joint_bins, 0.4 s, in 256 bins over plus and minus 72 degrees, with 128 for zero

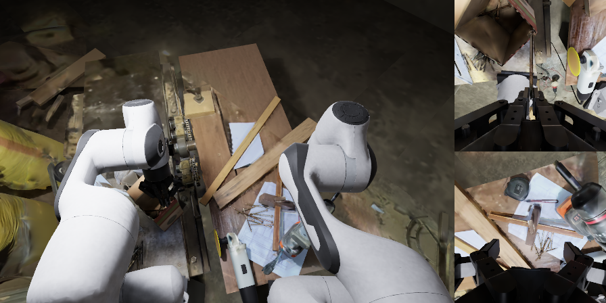R joints 0 -42 -1 -152 0 112 44, 333 -236 325, 2 1 -100, -100 0 -2, 85. L joints 15 -29 -16 -147 -10 92 -44, 262 198 279, -45 -6 -89, 9 -100 2, 5. Camera 7 -13 1067, 48 2 -88, 2 -100 -2

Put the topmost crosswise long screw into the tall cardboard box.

128 128 128 128 128 128 128 255 135 137 134 133 138 127 135 1
